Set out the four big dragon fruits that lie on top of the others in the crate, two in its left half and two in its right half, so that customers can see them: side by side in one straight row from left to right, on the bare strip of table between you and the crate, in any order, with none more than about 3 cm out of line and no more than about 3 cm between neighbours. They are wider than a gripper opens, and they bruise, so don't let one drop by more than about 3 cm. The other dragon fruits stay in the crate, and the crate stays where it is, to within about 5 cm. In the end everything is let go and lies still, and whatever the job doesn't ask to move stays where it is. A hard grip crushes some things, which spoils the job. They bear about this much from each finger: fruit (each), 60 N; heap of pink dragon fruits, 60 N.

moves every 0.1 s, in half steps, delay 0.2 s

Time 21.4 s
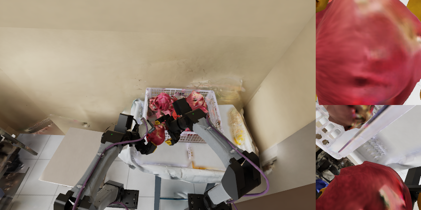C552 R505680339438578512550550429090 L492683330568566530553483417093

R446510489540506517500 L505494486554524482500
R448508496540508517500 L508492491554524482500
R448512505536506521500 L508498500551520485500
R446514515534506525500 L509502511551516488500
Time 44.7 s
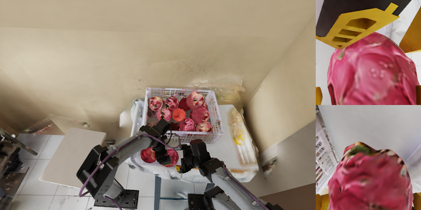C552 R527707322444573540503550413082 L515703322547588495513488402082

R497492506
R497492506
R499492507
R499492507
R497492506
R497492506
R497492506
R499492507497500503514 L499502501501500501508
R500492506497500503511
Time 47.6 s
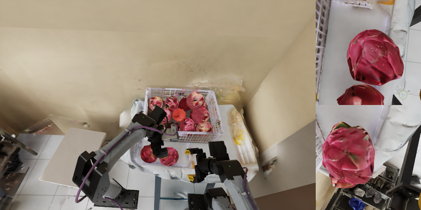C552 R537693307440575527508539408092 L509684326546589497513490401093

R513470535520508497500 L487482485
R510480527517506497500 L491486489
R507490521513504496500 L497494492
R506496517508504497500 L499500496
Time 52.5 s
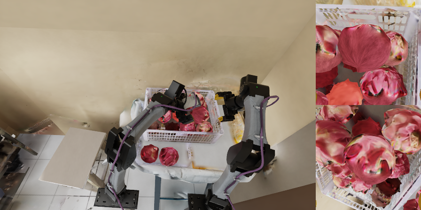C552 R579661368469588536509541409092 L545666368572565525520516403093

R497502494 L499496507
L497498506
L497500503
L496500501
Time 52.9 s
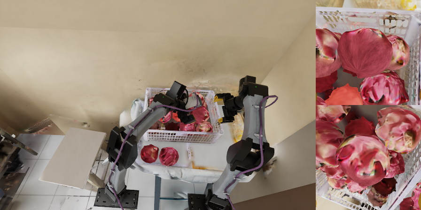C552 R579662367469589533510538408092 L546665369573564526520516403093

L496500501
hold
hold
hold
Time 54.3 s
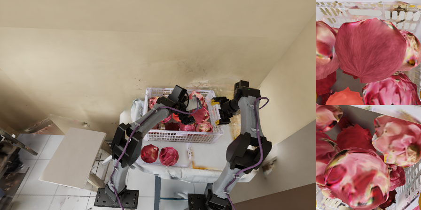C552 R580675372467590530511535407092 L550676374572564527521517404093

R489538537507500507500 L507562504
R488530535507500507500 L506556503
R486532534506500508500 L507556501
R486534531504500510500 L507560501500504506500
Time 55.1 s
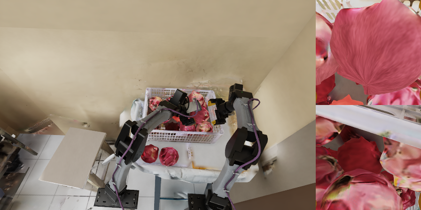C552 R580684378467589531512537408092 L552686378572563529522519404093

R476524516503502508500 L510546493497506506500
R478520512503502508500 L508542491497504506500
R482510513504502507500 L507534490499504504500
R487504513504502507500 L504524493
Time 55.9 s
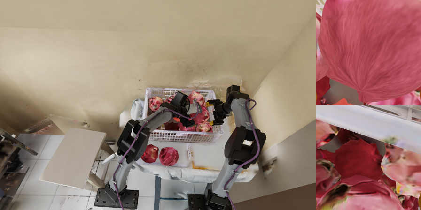C552 R578688379466589531512537408092 L553689378571564528521518404093

R492502506 L500520494
R494502503 L499518496
R497504500 L497512497
L499506499
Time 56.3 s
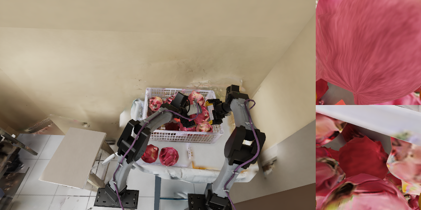C552 R577687380464587533510539408092 L554691377572564528520519404093

hold
hold
hold
R492500500 L508502500
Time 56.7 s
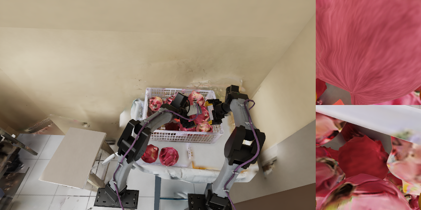C552 R576688380464587533510538408092 L553692377571564527520519404093

R483500497 L518500501
R483500497 L517500503
R483498497 L521500504
R487490499 L518496507
R489488500 L514492508
R484486499 L513490507
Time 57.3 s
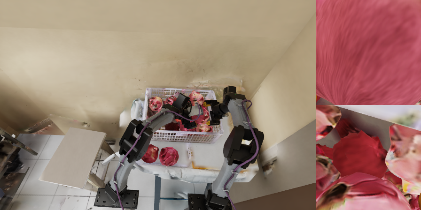C552 R574690380463588531510537407092 L557693377572564526518519404093

R480482497 L511488508
R476480496506498500500 L514486508
R474478495504496501500 L517482508503498497500
R473478493503496503500 L517480508
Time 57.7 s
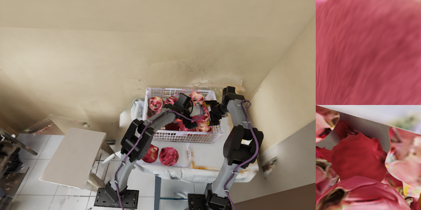C552 R574691380464588531509536407093 L558693377571566526518518403093

R472478492503494503500 L518478507504498496500
R472478492503494503500 L518478507504498496500
R472478492503494503500 L517478508504498496500
R472478492503494503495 L517478508506500494495
R472478492503494503495 L517478508506500494495
R472478492503494503495 L517478508506500494495
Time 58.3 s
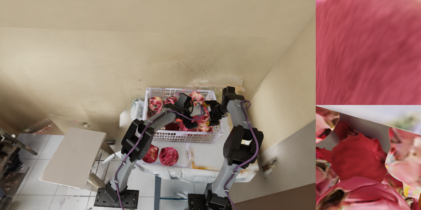C552 R574691380464588531508536407093 L558693377570566526518518403093

R473478493504494504505 L518478507506500494505
R474478495504494507500 L518478507507500493500
R476480493503494508500 L518478507506500491500
R476482493503494508500 L518478507506500491500
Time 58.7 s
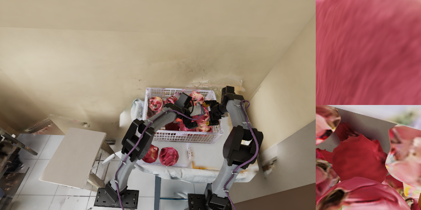C552 R574691380467589532509537407092 L557693377569567525519517403093

R476482493503494508500 L518478507506500491500
R476482493503494508500 L518478507507500490500
R476482493502492510500 L518478507507502490500
R474482492502492510500 L518478507507502490500
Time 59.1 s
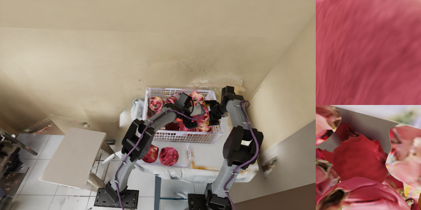C552 R574691380467589532509537407092 L557693377569567526519517403092

R476482493502492510500 L518478507507502490500
R476482493502494510500 L518478507507502490500
R474482492502494510500 L518478507507502490500
R476482493502494510500 L518478507507502490500
R476482493502492510500 L518478507507502490500
R476482493502492510500 L518478507507502490500
R476482493502492510500 L518478507507502490500
R467458485497492523500 L521446498507508487500
R462436476493490535500 L522412488507514484500
R454418464491490544500 L520398477505516483500
R451414452488490550500 L519384463504518482500
R450422443485490553505 L518384447503522480505
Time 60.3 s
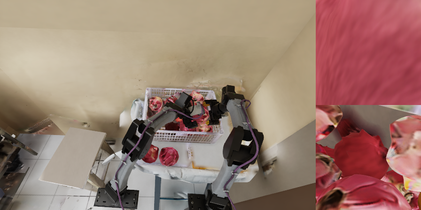C552 R573685379464588532509537408090 L557691377568569525519517403091

R447422437484492554500 L516374438500522480500
R448420424484494554500 L512362419501524479500
R453432437488496547505 L515362428505522477500
R460442450492496540500 L521366439508520474500
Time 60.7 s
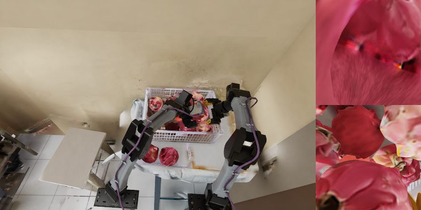C552 R569679374451583526505533406088 L555691374566573520517512402090

R460436438492498540500 L520364428507522473500
R463444444492498537500 L525374435508520472500
R457436424489498543500 L516370415505522474500
R460444435491498538500 L520378425507522473500
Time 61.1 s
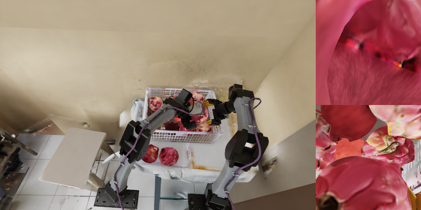C552 R567675369445580524502531405087 L552686369564575517515510402089

R455450417488500541500 L513384407503522475500
R451454404486500543500 L507392395501522476500
R449456392485502544500 L503394383500522477500
R448460390486502543500 L501400381501520479500
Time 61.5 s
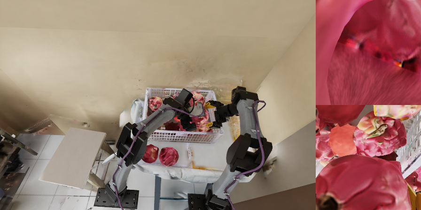C552 R565672361439576523498528404086 L550683361562577513512507401089

R448470390489504540500 L501412381500520480500
R449480400489504537500 L502422390500518480500
R452496409490504533500 L503440397501516482500
R454508418495504528500 L505454407501514482500
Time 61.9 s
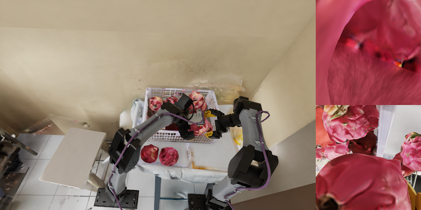C552 R560672345433571521493522403086 L544682346558581506508502400089

R458514428495506526500 L508462415501514482500
R463524438496506521505 L512472428503514483500
R467532448497506517500 L515480436504514484500
R467540451497506514500 L513490440503514486500
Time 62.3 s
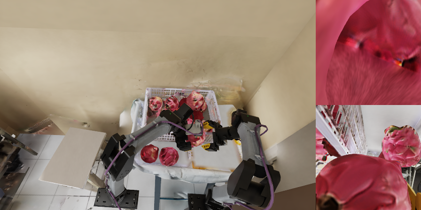C552 R556678334431569520489518402086 L539687334550587501505498400089

R471550461497506511500 L515498450501512487500
R473556471497506506500 L516504457501512490500
R476562479497506503500 L517510466500510492500
R483540489 L527492476501510484500
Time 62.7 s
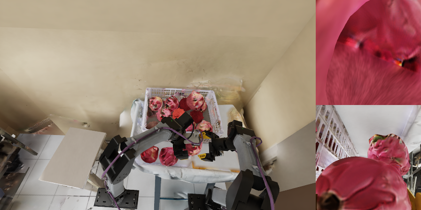C552 R552689326432570520485514402085 L534696327540592497502496400089

R489548497497506497500 L532500481500510486500
R493560501496508493500 L535512487498510487500
R493576501494510492500 L532526484496512490500
R497576509494512489500 L535526484494512492500
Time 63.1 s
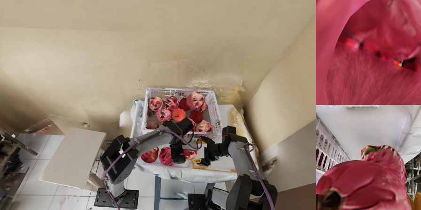C552 R550698324434572521484513402084 L530703325529596497502496400089

R493566513496508490500 L527530484493512496505
R489544511497504497500 L522526486493510496500
R485532507496502507500 L524524487494510492505
R483526506497500514500 L527524490496508487500
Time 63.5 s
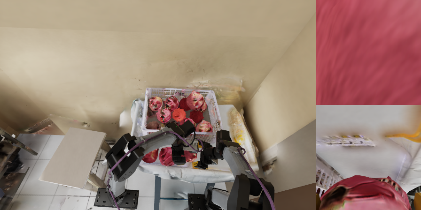C552 R552710324447582522479513403083 L532707325527596496500495400087

R482516504499500516500 L527520490497508486500
R483512503499498516500 L527516490497508483500
R482508502499498516500 L524514490497508483500
R483506500497498517500 L524512490497506483500
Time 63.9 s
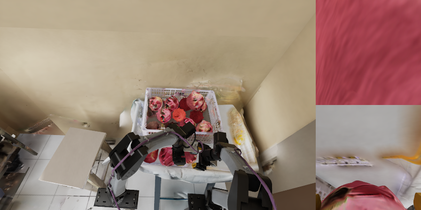C552 R553715324449583522478512403083 L532710325526596495500495400086

R482508496496498518500 L525512488496506482505
R480506495495498517500 L525512488496506482500
R480508492493498518506 L525512488494506483500
R479508488492498520500 L524512487494508483500
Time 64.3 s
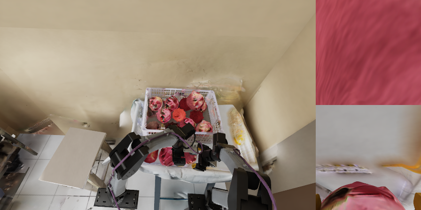C552 R553718324450584521478511403083 L533712325527596495499495400086

R477504489492498520500 L524508487494506483500
R477498489495498520500 L524504487494506483500
R477496489495496520500 L524504487494506483500
R477496489495496520500 L524504487494506483500
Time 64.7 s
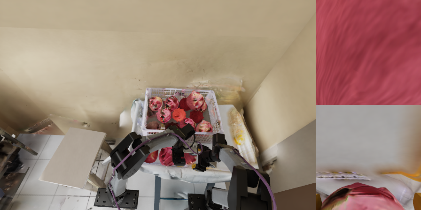C552 R553719324450584521477511403082 L533713325527596495499495400085

R477496489495496520500 L524504487494506483500
R477496489495498520500 L524502487494506483500
R477496489495498520500 L524504487494506483500
R477496489495496520500 L524504487494506483500
R477496489495496520500 L524504487494506483500
R477496489495498520500 L524504487494506483500
R477496489495498520500 L524502487494506483500
R477496489495496520500 L524504487494506483500
R477496489495496520500 L524502487494506483500
R477502489495498520500 L524508487494506483500
R477508489495498520500 L524514487494506483500
R477510489495496520500 L524516487494506483500
R477512489495496520500 L524518487494506483500
R489510492496498510514 L511514494497504492500
R500508494497500500511 L500508503500500500500
R513506496497500500508 L501508501
R527504493 L501508501
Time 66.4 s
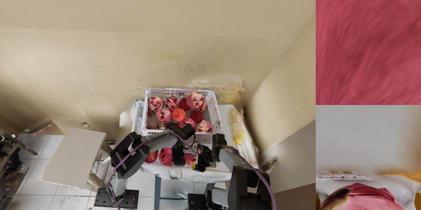C552 R552720324450584521478511403092 L533714325527596495499495400085

R541502490 L501508501499502499514
R551500485 L499508501499502499509
R556490482493502499500 L490502502499500499506
R552480484491502497500 L475490500
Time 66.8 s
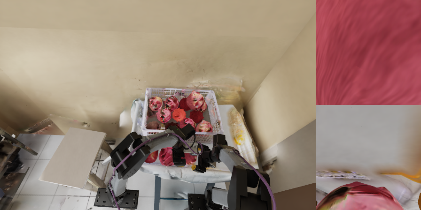C552 R554719323448583522478513403092 L534714325528596495499496400093

R544458487493500496500 L463470500
R537440485494500497500 L453450499
R535424484494502497500 L467418499
R535414481493502496500 L483386500
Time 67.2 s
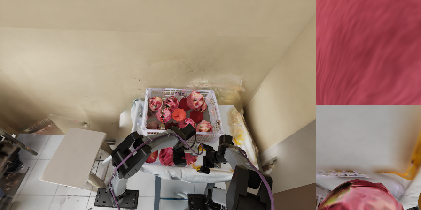C552 R558715322448583522479512403092 L534714325528596496497496400093

R534412477490502496500 L503360500
R532412473487502499500 L507356496
R531418469487504499500 L494378483492498509500
R531422469487504499500 L483406469485498516500
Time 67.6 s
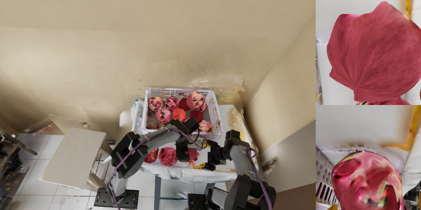C552 R561701322448582523480515403092 L541697331535594501497502400093

R525432469487504499500 L474438466482496521500
R525440471487504499500 L467458468479494524500
R521462476489504497500 L457480467480494523500
R521480479489504497500 L452492469482494521500
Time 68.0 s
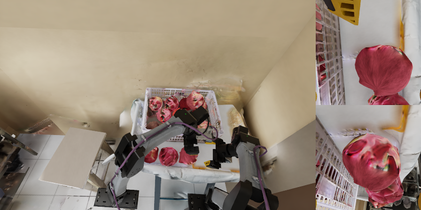C552 R563690321448582522480514403092 L547682331537593501496502400093

R521492481490504496500 L447502471483494520500
R524492487493504496500 L453500474486494517500
R525492491494506494500 L459498479489494514500
R525492491494506494500 L462498479489494514500
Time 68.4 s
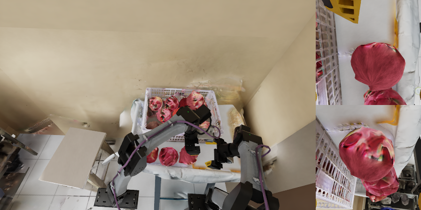C552 R562688319447582520481511403092 L546681329533594498496499400093

R521496493494504494500 L464496482490496513500
R515502493494502494500 L470494485493496510500
R508506494494500497500 L479494490494498506500
R506506497 L486494495
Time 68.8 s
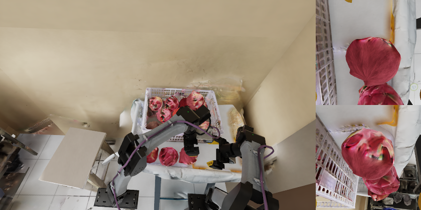C552 R565687319448583521478511403092 L543682328529596495498496400093

R504504501 L491492497
R503504503 L496492499
L499490501
L500490503
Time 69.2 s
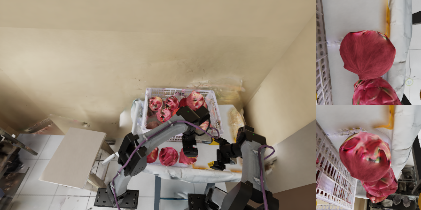C552 R565687318449584519479510403092 L541682326527596494498494400093

L500490503
L501490501
L500492503
L501492501
L501492501
L501496501
hold
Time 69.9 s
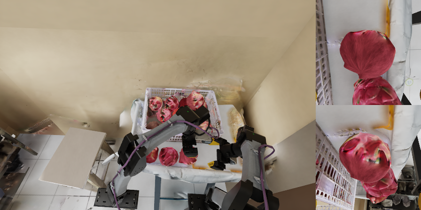C552 R565687318449584519479509403092 L541681327527596494498494400093

hold
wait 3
R505486527504500496500 L499492527501498493500
R509472554508498494500 L495482554504496487500
R512460579511498491500 L492472579505494483500
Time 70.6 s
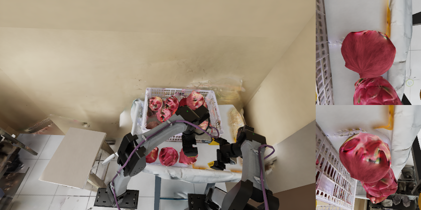C552 R566687318449584519479509403092 L541681327528596494499494400093

R508470564510498493500 L499478564504498484500
R508474564511498491500 L506488562504500482500
R509472568513498487500 L511502564504502479500
R512466585518498484500 L512502579504500473500
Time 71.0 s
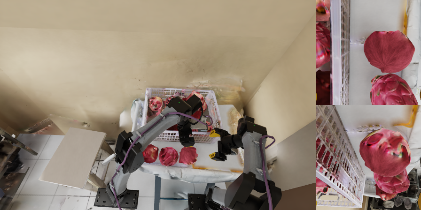C552 R568682328451584522481515403092 L538674338537593500504498400093

R511474569517498486500 L515504571505498477500
R512478571517500486500 L519504575507498476500
R512476576520498483500 L526504579508500472500
R512470593522496480500 L528504592510500467500
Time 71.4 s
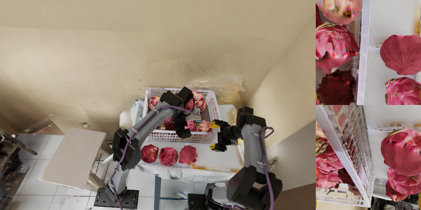C552 R569677338455585527484522404092 L536672349546589504509499400093

R511476578520498483500 L524512582507498473500
R512478579522498483500 L525516586507498473500
R514478583524498481500 L529520587505500472500
R514472600529496478500 L529520601508498469500
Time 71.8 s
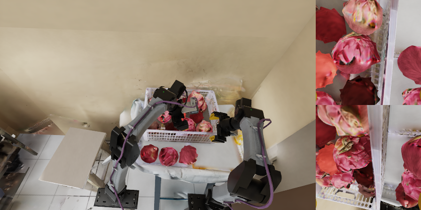C552 R570674349460586533489531406092 L536669359558581510513502401093

R512476585525496480500 L525524586507498476500
R514476586527496481500 L525522586507498473500
R512472590528496480500 L528516586508498469500
R514468606531494477500 L527516599509496465500
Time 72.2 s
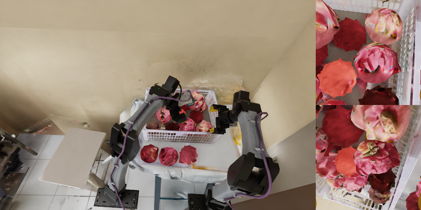C552 R572671360465585539494540408092 L536669371566574514517504402093

R509474585527496481500 L524522582507496473500
R509476579525494483500 L524526576504496473500
R511476572524494481500 L526526568503496472500
R509474579527494481500 L525530566503496472500
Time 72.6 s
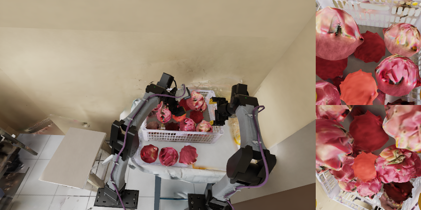C552 R573669370469583546498548412092 L536667381575563520520507402093

R506476573525494483500 L519538563500494475500
R505480558521494484500 L518548551497496483500
R505480552520494486500 L519554544494498486500
R502480549520494486500 L519556538494498486500
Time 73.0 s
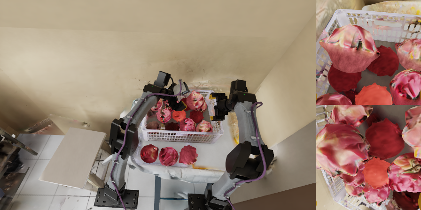C552 R575667378472582551502553415092 L537664389581552525524509403093

R501480548518496487500 L516556538493498487500
R501482548518496487500 L515558537494498489500
R502482547518496487500 L513556538494496489500
R502482547520496488500 L513556535494498489500
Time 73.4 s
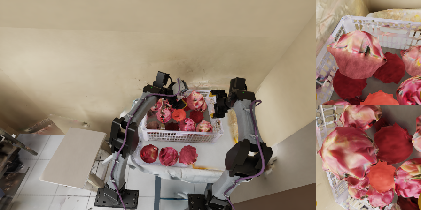C552 R575666381474581553504555417092 L538664392584547527526509404093

R502482544518496490500 L513558532493498490500
R500482540517496491500 L512560528493498493500
R499482535515496490500 L512562522491498497500
R498484531514496491500 L513564518490500499500
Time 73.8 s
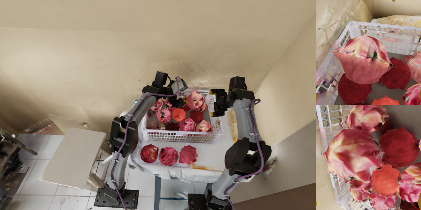C552 R576666384475580554506557418092 L538663394586542529527509404093

R499484530514496491500 L512562517492500500500
R497484528514496491500 L512562517492500500500
R497486528513496493500 L512562517492500500500
R497488525511498494500 L509558514492500500500
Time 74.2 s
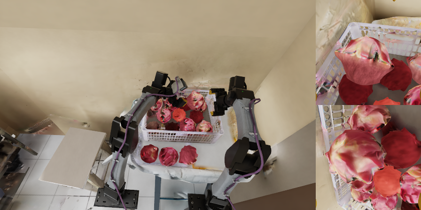C552 R576665384476580555507558419092 L539663395586542529528509404093

R502490518508498494500 L506540508494500500500
R503494508 L503512503
R501496504 L501490501
L501486499
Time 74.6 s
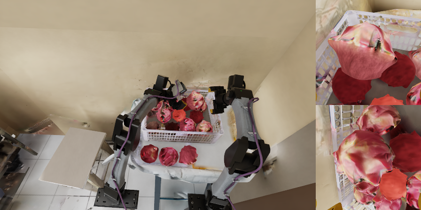C552 R576664388477578559510562422092 L539673397586544527528504404093

L500490497
L500492497
L500492497
L500494497
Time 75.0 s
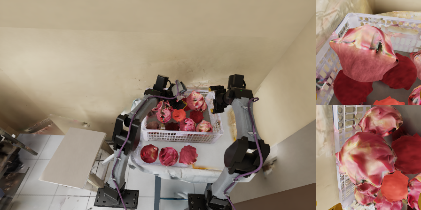C552 R576664388478578559510562422092 L540672397586543527528505404093

L500494497
L500494497
L500494497
L500494497
L500494497
L500494497
L500494497
R500516514 L506510503501498504500
R500532528501498501500 L514528508503496508500
R502552549501496501500 L524552515504494513500
R504562562503494500500 L530574524507490515500
R502550552503494500500 L533576524507492515500
R499542555506492500500 L536594529506490517500
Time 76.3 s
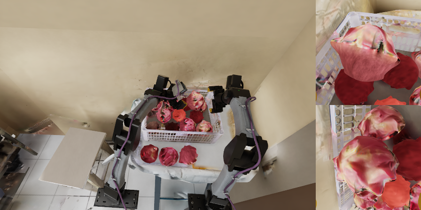C552 R576671393477579557511561421092 L541673397585544529529507405093

R499528555511492500500 L530600532506488520500
R498526557511492500500 L527598535507488518500
R496520541510494501500 L522576529507490515500
R493518535507494501500 L520564528510492513500
